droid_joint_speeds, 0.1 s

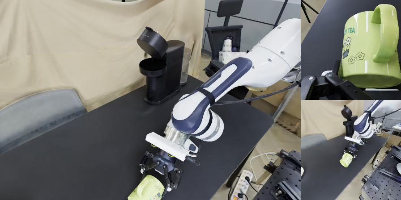R joints -54 56 54 -140 3 156 64, 394 225 46, -22 73 -65, 96 29 -1, 83. Camera 175 404 663, 61 -48 -63, -62 -78 0

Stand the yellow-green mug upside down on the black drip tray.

[-0.15, -0.94, 0.34, -0.29, 0.00, -0.08, 0.45, 0.29]
